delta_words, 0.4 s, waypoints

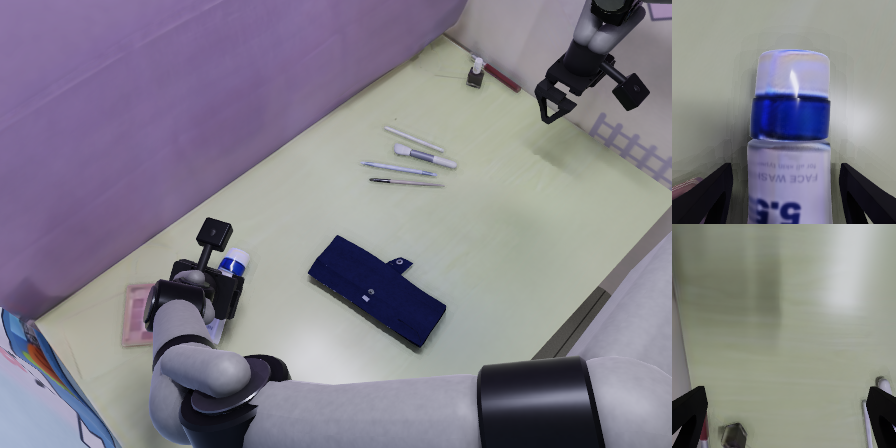R 392 737 678, 0 100 0, -69 1 -73, 88. L -190 864 390, 17 87 47, 95 -1 -32, 60. Camera 889, 0 86 51, 100 0 0

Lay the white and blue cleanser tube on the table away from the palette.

R up 1 tipleft 1 open 2 L right 1 up 1 away 2 tipaway 0 close 20
